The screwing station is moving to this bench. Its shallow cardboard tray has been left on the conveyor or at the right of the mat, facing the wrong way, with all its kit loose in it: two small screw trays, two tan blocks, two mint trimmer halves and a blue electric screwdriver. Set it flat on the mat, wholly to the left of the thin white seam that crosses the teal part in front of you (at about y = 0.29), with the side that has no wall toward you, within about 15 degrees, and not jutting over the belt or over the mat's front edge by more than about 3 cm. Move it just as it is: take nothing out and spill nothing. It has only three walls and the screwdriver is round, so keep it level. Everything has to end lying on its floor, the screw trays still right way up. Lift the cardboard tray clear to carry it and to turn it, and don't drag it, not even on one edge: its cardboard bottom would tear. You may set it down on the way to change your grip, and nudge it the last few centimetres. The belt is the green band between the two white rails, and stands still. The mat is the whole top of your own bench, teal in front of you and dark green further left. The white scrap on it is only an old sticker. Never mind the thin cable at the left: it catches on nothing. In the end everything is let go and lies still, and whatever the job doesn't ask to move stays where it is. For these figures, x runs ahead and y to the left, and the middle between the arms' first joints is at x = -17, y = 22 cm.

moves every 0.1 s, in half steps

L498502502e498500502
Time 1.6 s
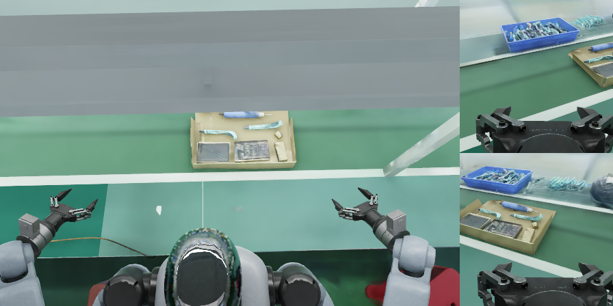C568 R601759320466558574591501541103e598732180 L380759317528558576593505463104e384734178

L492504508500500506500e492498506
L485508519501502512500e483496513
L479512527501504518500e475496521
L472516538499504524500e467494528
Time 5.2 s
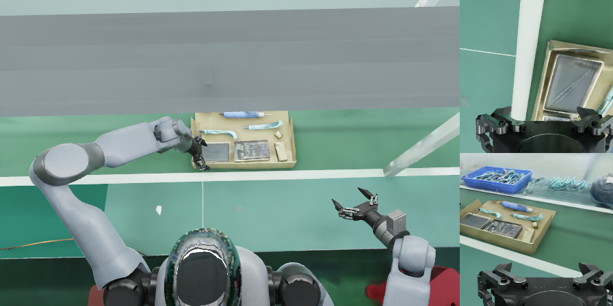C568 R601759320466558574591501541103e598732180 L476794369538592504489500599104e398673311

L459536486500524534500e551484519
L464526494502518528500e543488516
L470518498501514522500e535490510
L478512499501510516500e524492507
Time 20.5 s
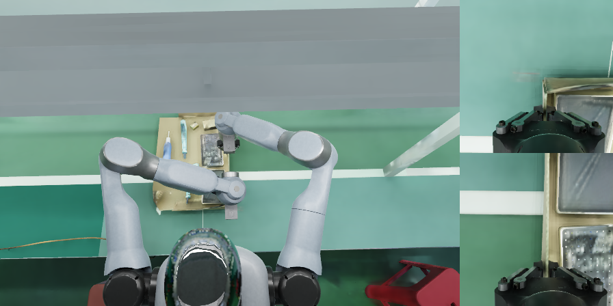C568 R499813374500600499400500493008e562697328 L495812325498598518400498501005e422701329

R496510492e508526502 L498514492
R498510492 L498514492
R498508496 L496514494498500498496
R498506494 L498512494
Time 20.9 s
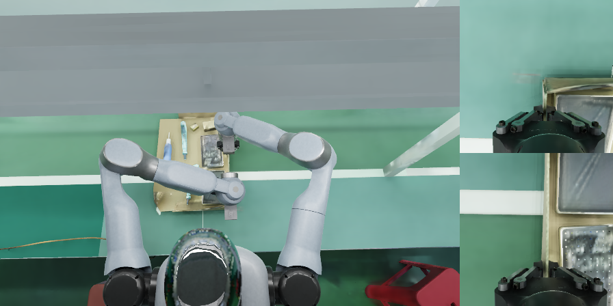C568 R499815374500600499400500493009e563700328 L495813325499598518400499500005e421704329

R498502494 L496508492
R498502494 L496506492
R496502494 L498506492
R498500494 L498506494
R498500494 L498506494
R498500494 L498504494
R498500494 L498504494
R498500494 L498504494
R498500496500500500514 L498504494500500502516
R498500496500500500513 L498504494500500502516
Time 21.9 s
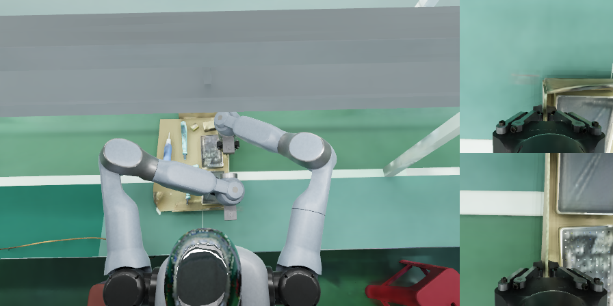C568 R499815374500600498400499492013e563700328 L495814325499598518400499500011e421704329

R498500498500500500510 L500502496500500500513
R504504500 L504498500
R504504500
R504504500
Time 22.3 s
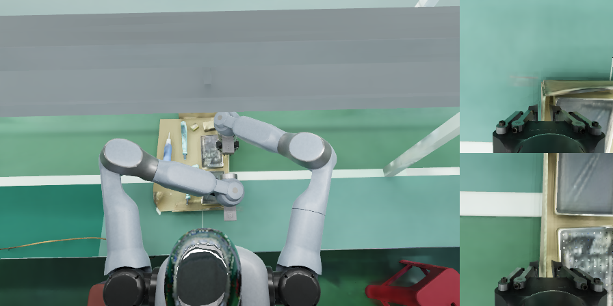C568 R499815373499600498400499492020e563700328 L495814324499598517400499500019e421704329

hold
R502486500 L502482500
R502468500 L502466500
R502432502 L500434500
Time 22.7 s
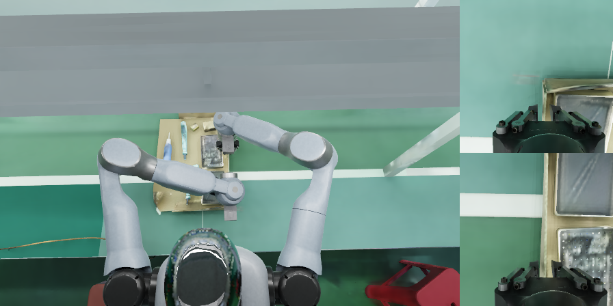C568 R499810373500600498400500493020e563697328 L495809324499598517400499500019e420701328

R502406502 L500410498
R498392504500500500539 L502396500500502500539
R500394504500500500539 L500396500500502500539
R500416504502500500529e515470487 L500418504502500500528e495424480
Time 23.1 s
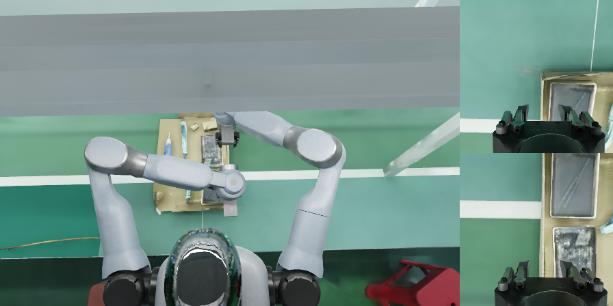C568 R499791373500600498400500493052e565687325 L495790323499599516400499500052e417691325

R500438504502500500510e516482491 L500440504502500500510e501426480
R498472498 L498470504
R500488502 L498490502
hold
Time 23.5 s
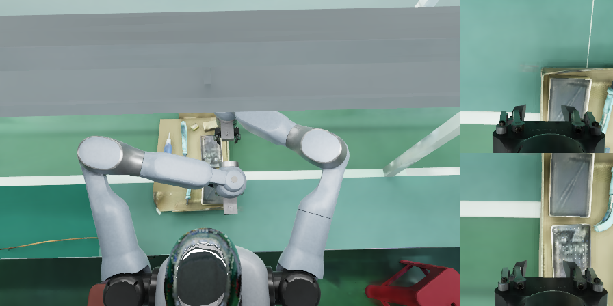C568 R499785373500600498400500493058e567685324 L495785324499598517400499500058e417683323

hold
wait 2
R502498498498504502500e508500498
R504498494496512508500e524502493
R509496487493526518500e547506485
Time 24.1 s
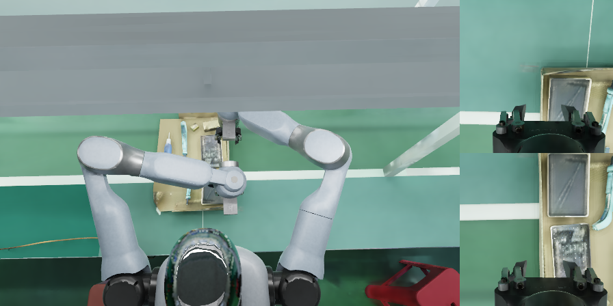C568 R499785373496600497400496499058e571686323 L495784324499598517400499500058e417683323

R511492479488540529500e571512476
R515486479484552535500e588518467
R519478481482562539500e600524455
R529470484478570541500e609526440
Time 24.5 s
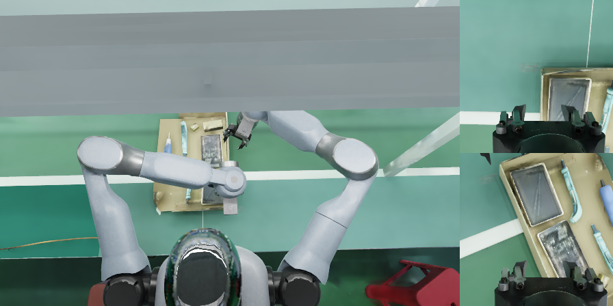C568 R503780370468594493412473540058e589689315 L495784324499598517400499500058e417683323

R538462490476576543500e614530426
R552454497474580543500e613534410
R566450496470582544500e611538396
R580450498470584542500e602538382
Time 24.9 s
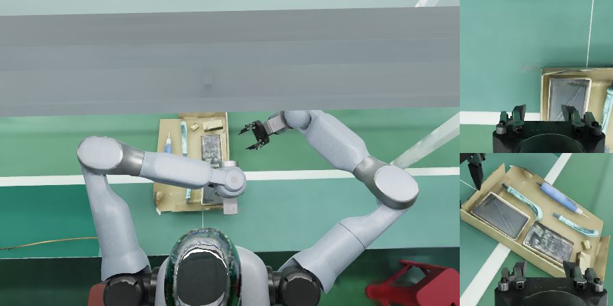C568 R515769372438579505462466586058e611696296 L495784324499598517400499500058e417683323

R592454493468584540500e591538373
R599460485466578538500e577538366
R603468474464572536500e561538365
R600476465466566532500e547534367
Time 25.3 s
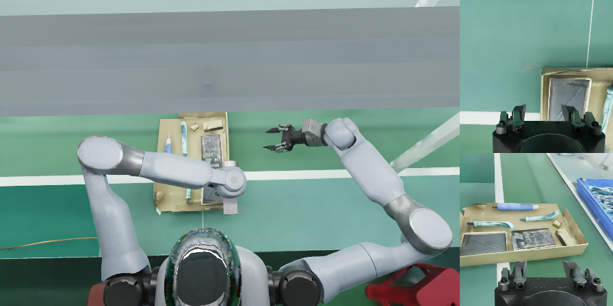C568 R537761370427564526523487597058e626703269 L495784324499598517400499500058e417683323

R592482457467560528500e533530372
R579486452469550526500e520528385
R564490452473540523500e511522401
R550496457477532519500e504516420
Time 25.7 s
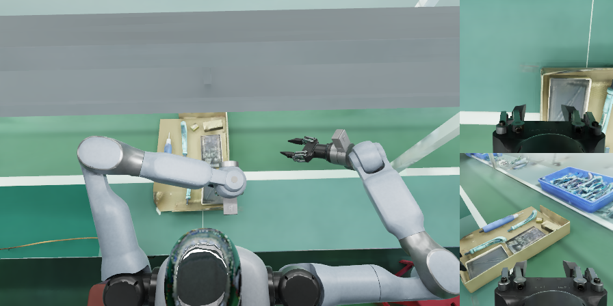C568 R553758362428557538555514583058e630709247 L495784324499598517400499500058e417683323

R534498464483522513500e501510440
R519500477490512507500e500506466
R506500492496504502500e499504488
hold
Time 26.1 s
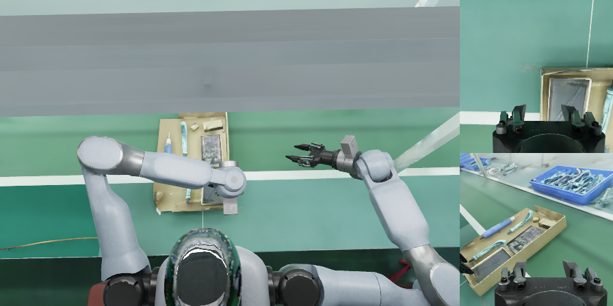C568 R557758359428557540560521577058e630710240 L495784324499598517400499500058e417683323

hold
hold
hold
L504500508e500504502
L518500529500502498500e504510506
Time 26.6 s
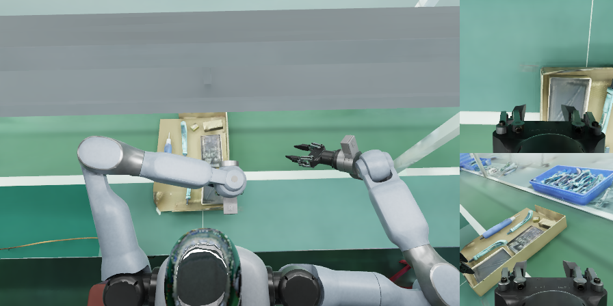C568 R557758359428557540560521577058e630710240 L495785325499599517400499501058e417684324

L533502560502502496500e511520509
L545502592502500494500e515530513
L548504614502500492500e519540515
L541506634502500494500e521548517
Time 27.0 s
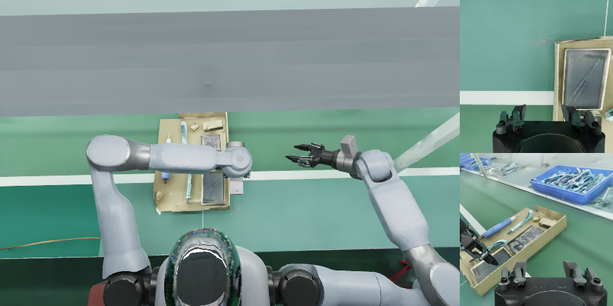C568 R557758359428557540560522577058e630710240 L503786343503598518400502504058e420690326

L530512645e525552517
L514518649e527556517
L494524647e523556513
L477530635e523556511
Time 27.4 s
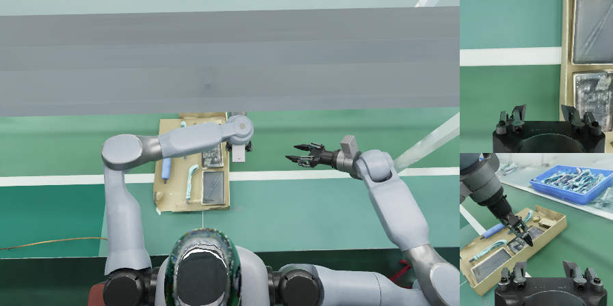C568 R557758359428557540560522577058e630710240 L504790371503598518400502505058e425700329

L465534622498494502500e523552509
L457536600496494504500e524548507
L456534578496496506500e522540505
L461528556498496504500e516532503
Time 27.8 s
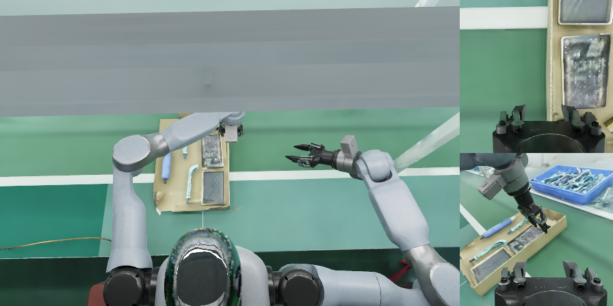C568 R557758359428557540560522577058e630710240 L496796390499599516400499503058e429709330

L478518533e510520501
L493508512e506508502
hold
hold
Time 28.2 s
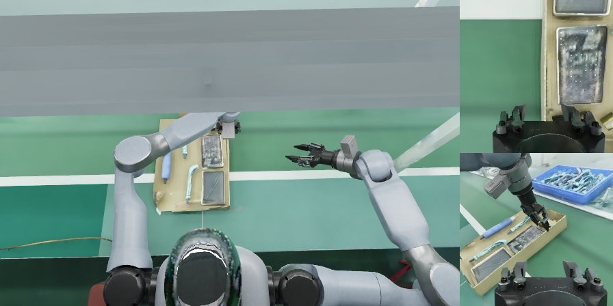C568 R557758359428557540560522577058e630710241 L494798392499599516400499502058e429711330

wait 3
R492504502e500498506
R468516508500496494500e501494526
R435534512501488488500e499490556
R400548509501482482500e497486584
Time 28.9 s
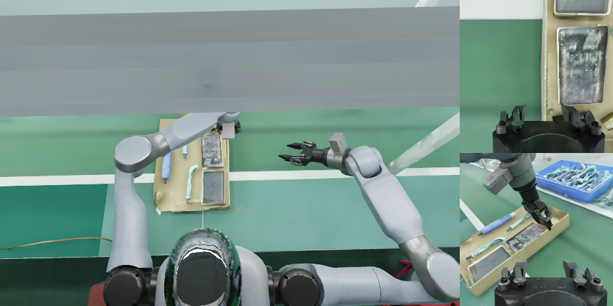C568 R548763361430561537558518580058e630709249 L494798392499599516400499502058e429711330

R374564503501478478500e490484605
R349570492505472476500e479486625
R330578475507468478500e465490636
R319584456509464477500e450496645
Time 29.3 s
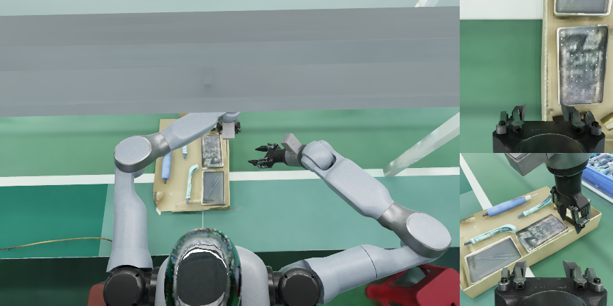C568 R517777360436571528544505590058e624706274 L494798392499599516400499502058e429711330

R312580434511462479500e434502646
R313572412513462483500e419508641
R320564392515460487500e407514631
R331552377516462491500e398518620
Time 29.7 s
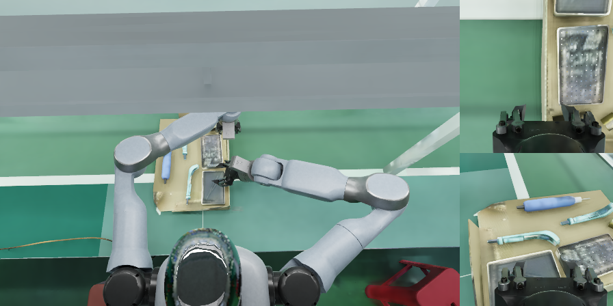C568 R480791344438576521520490597058e608707302 L494798392499599516400499502058e429711330

R347538368514464495500e393522604
R366526365512466499500e396524586
R391516376512470501500e404524567
R414508392510476501500e419522550
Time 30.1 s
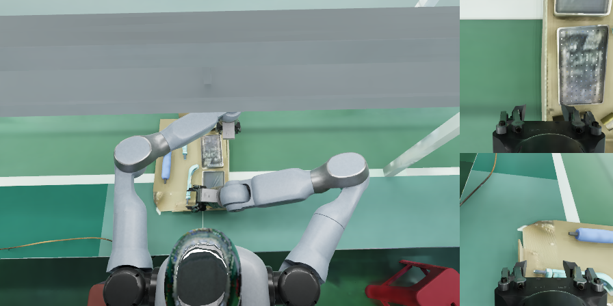C568 R455795320436575515499479598058e588711318 L494798392499599516400499502058e429711330

R439502415506482504500e438516535
R465502446502488502500e463510518
R487502477e486506507
R496498494
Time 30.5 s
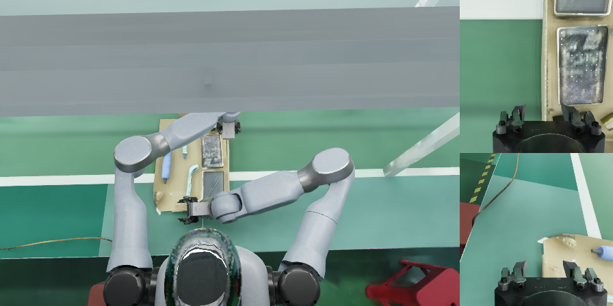C568 R449796310434574511492478597058e581713323 L494798392499599516400499502058e429711330

R498496500
hold
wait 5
R498510500500500500469 L500510502498500500462
R494520502500500500470 L500522502498500500462
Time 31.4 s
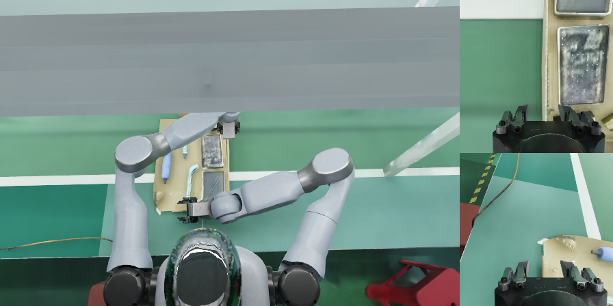C568 R448797310434574511492477597042e580713323 L495799393499599516400499502039e430711330

R492526502500500500478e467474516 L498530502498500500472
R492524504500500498493e461462518 L494530500498500500490e506500502
R497524510 L496530500e508496502
R495526510 L494526504
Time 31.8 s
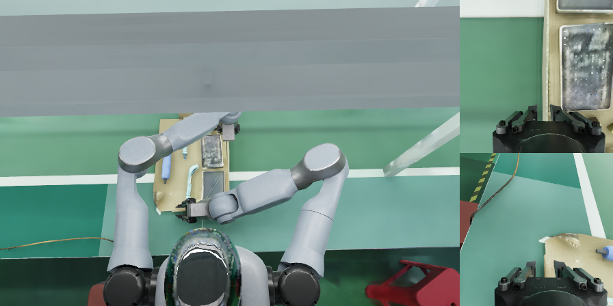C568 R447801311434575511491478597028e574710325 L495805393500599515400500502020e431712330

R496530508e476492509 L496528504
R496530506e474490509 L496530500
R499530512 L496530498
R497528512 L498530500
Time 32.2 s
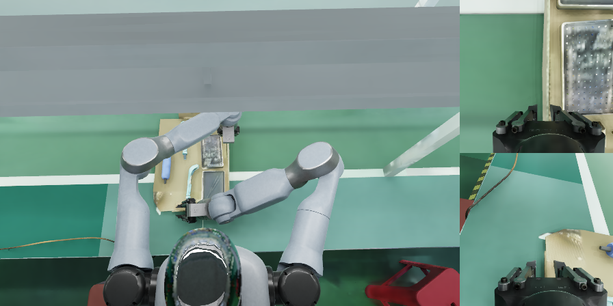C568 R446806312434574511491477597028e571711327 L494810393500599515400500502020e432715330

R496530508 L498530500
R496530506 L498530500
R496524504 L496524500
R498518504 L496518500
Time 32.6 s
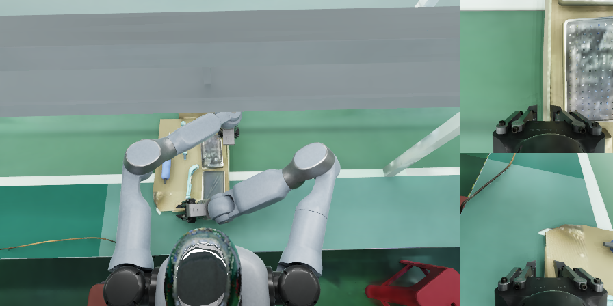C568 R445811313434575511491477597028e569713327 L494815393500599515400500502020e433718330

R498510502498500500473 L496508500500498500480
R500506502498500500473e492494502 L498504500500498500480
R500502502500500500482e492492502 L500502500500500500488
R500502498500500500495 L500500500500502500493
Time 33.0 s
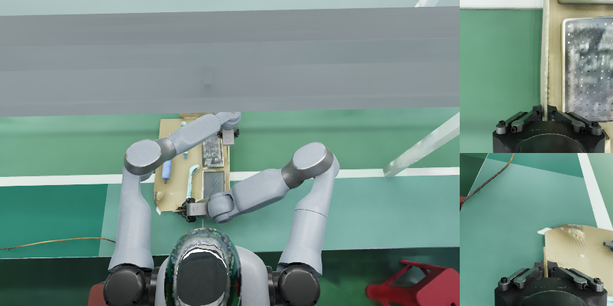C568 R445812313434574511492478597006e568713327 L494816393500599515400500501008e433718330

R500502498500500500495 L500500500500502500493
R500502498500500500495 L500500500500500500493
R500492498 L500488500
R500480498 L500476500502500502493
